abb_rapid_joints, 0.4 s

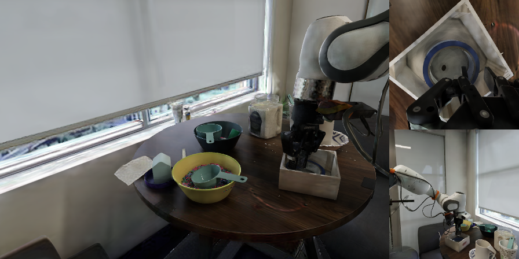R joints 0 -5 5 -129 12 126 15, 513 81 57, 2 19 -98, 28 94 18, 33. Camera 291 621 393, 69 -61 -38, -68 -73 -7
MoveAbsJ [0.1,-4.8,4.8,-128.8,12.2,125.6,15.2], vmax, fine, tool0;
g_MoveTo 33.1;

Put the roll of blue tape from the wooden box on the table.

MoveAbsJ [0.8,-3.0,5.3,-132.7,14.3,133.1,12.6], vmax, fine, tool0;
g_MoveTo 33.7;
